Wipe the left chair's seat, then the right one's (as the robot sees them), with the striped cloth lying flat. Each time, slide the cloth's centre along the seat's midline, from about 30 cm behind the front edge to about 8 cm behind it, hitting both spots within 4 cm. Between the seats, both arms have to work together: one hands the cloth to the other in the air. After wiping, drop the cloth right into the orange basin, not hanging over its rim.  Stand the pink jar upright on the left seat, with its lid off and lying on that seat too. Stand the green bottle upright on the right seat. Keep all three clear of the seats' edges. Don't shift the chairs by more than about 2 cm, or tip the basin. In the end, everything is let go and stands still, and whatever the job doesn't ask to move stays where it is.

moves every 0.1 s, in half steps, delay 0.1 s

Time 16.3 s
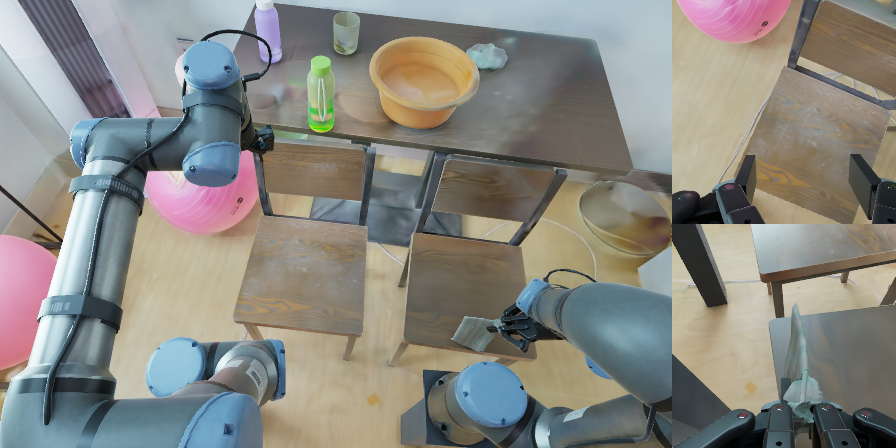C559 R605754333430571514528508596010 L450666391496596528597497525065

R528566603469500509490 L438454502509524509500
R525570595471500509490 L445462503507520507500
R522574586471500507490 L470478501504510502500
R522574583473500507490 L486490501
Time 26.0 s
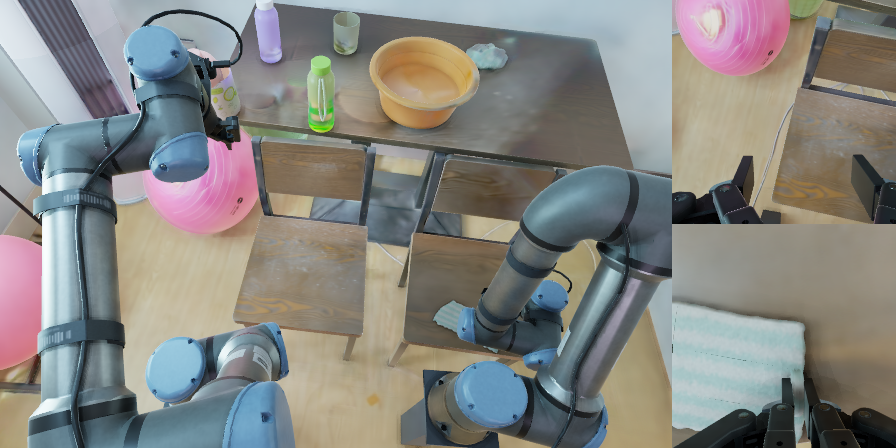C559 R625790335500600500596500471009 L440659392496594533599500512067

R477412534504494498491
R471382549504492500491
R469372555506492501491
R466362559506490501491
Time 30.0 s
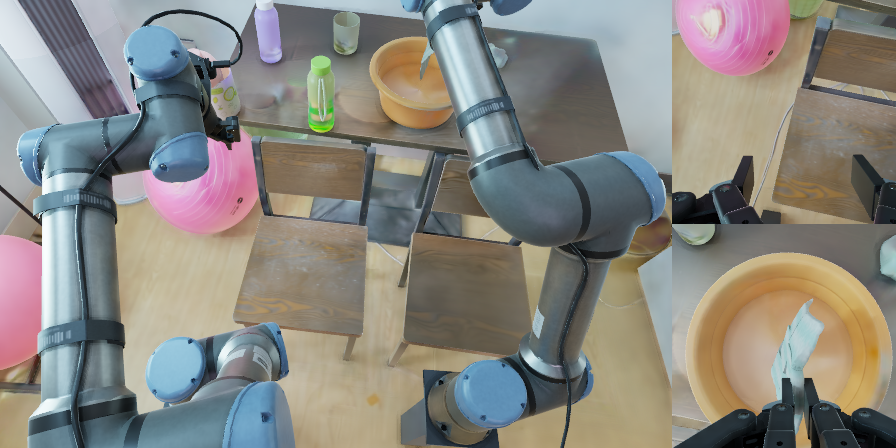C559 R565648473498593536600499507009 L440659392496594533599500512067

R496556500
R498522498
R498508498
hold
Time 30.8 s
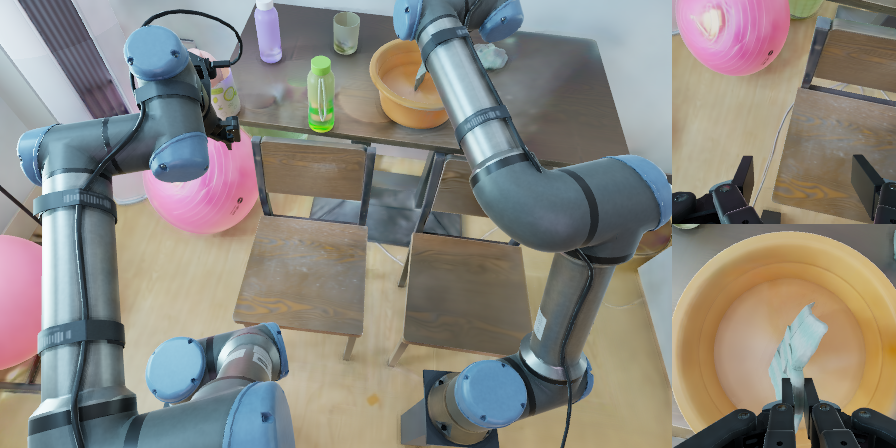C559 R564655473498593537600500507009 L440659392496594533599500512067

hold
hold
hold
hold
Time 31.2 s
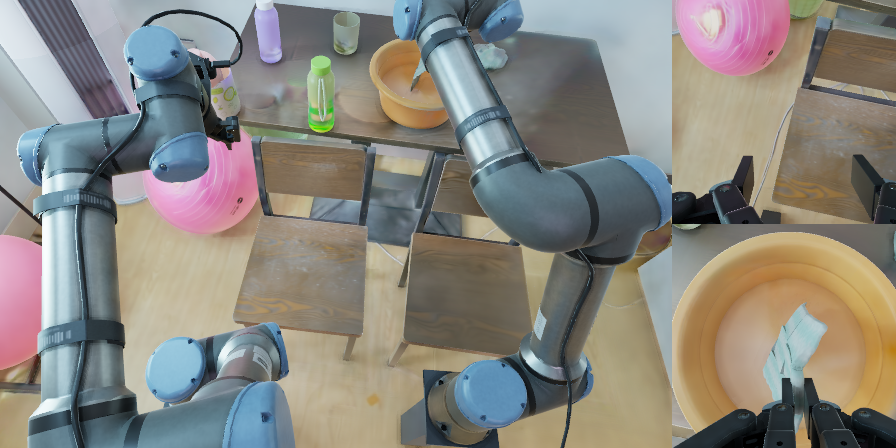C559 R564655473498593537600500507009 L440659392496594533599500512067

hold
hold
R500500500502500500531
R500498500502500500531
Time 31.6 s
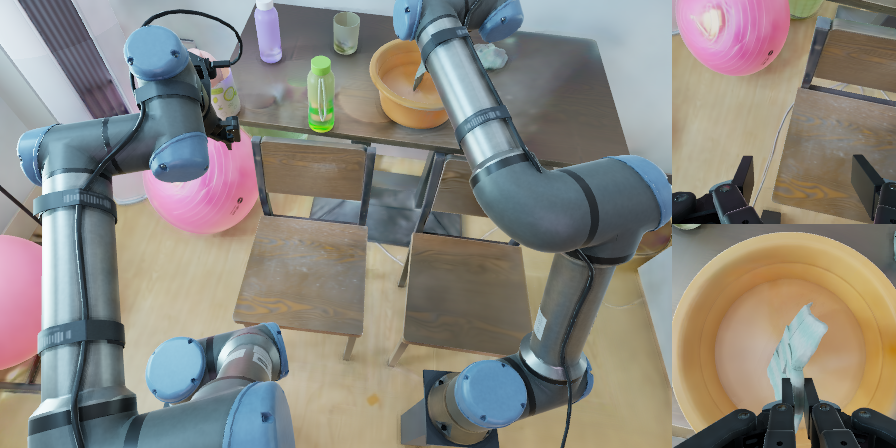C559 R564655473498593537600500507009 L440659392496594533599500512067

R500498500500500500531
R500500502500500500519
R500502502500500500506
hold
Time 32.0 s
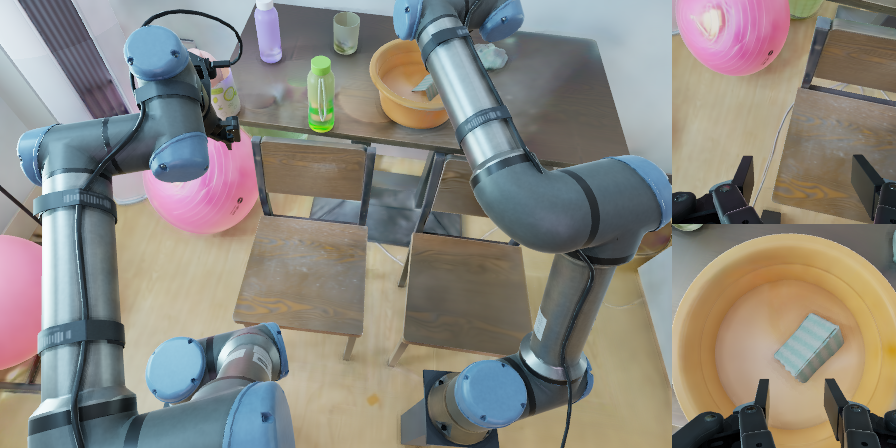C559 R564655474498593537600500507040 L440659392496594533599500512067

hold
hold
hold
hold
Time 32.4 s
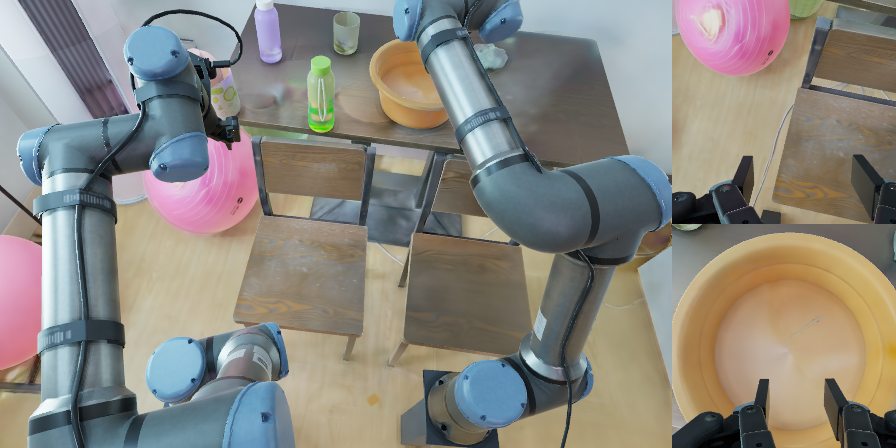C559 R564655473498593537600499507040 L440659392496594533599500512067

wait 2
R486496497500496500500
R471492493502494500500
R431486483504488500507
R404484477506486503507
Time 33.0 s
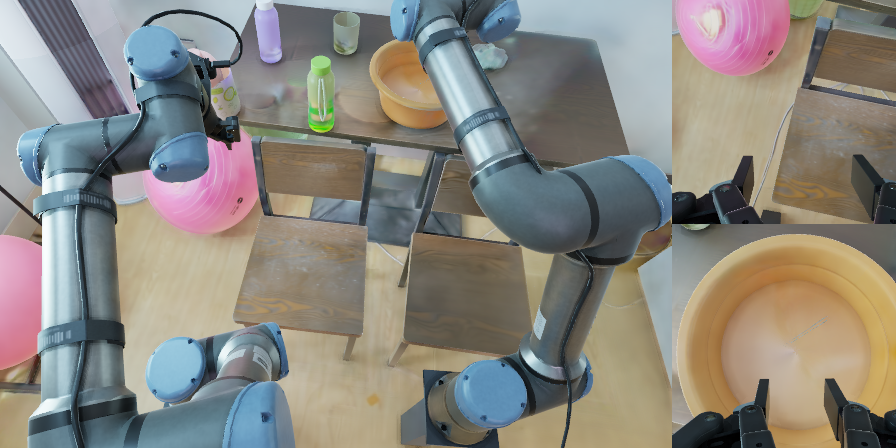C559 R559654472496592538599500510040 L440659392496594533599500512067

R375482468506482503514
R363484465508480503507
R353486462508478501513
R353492462508476501507
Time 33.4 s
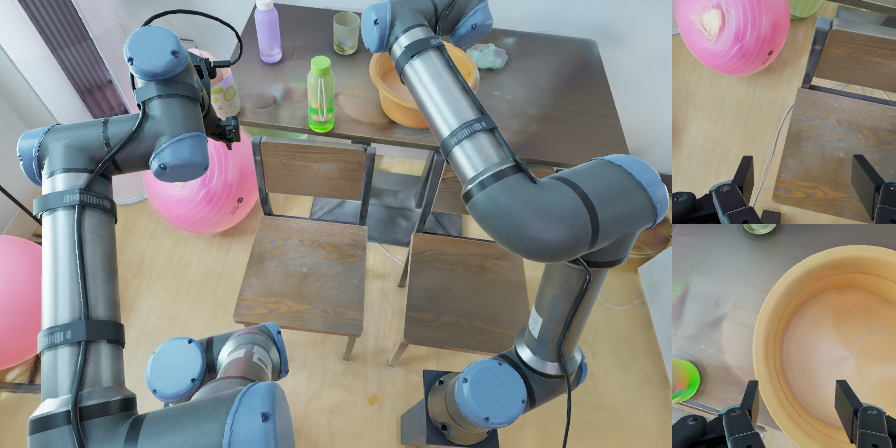C559 R535650466490590542597500522054 L440659392496594533599500512067

R353496464508478501513
R353500464508476503507
R365504465508480503512
R378508468506480503505
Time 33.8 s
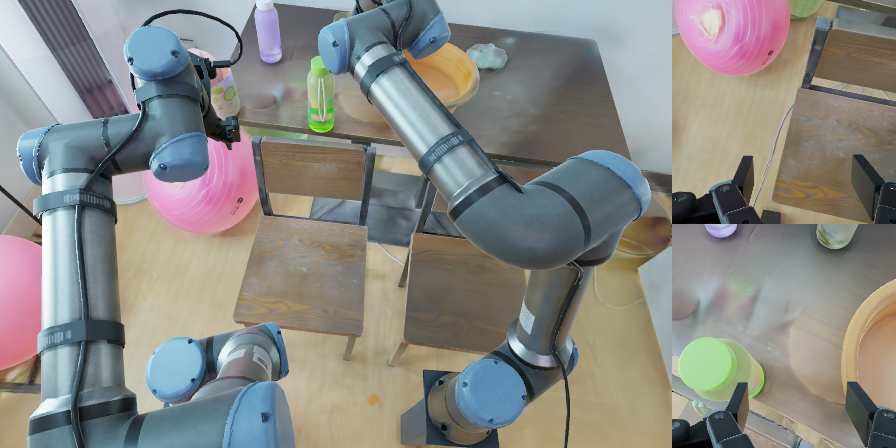C559 R509650460483588544593500536068 L440659392496594533599500512067

R412508475504488500507
R439506486504490500500
R473508493
R488508499
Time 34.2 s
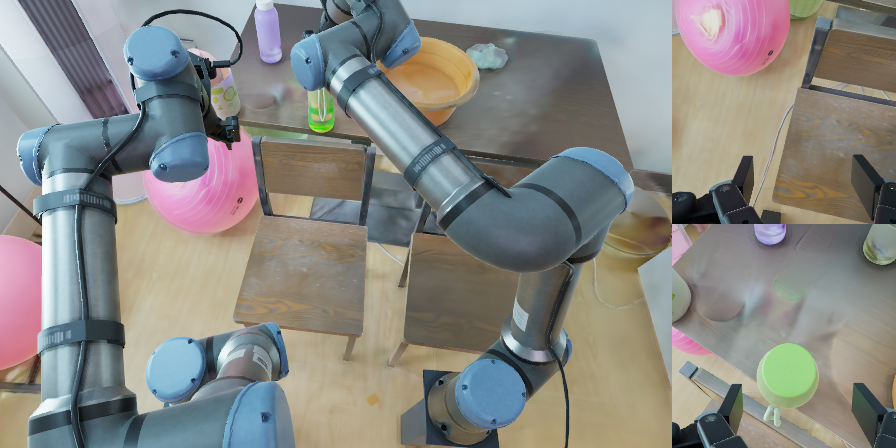C559 R496650457479586546590500543075 L440659392496594533599500512067

R498506500
R498504500
R498504500
R498504500
R498504500
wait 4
R499514506
R497526510
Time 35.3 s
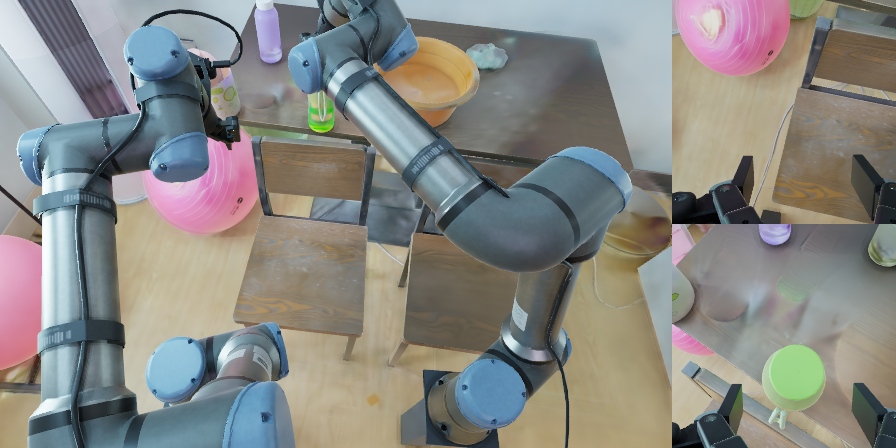C559 R496651457479587545590500543075 L440659392496594533599500512067

R494542520
R492550525
R492548525
R494538522
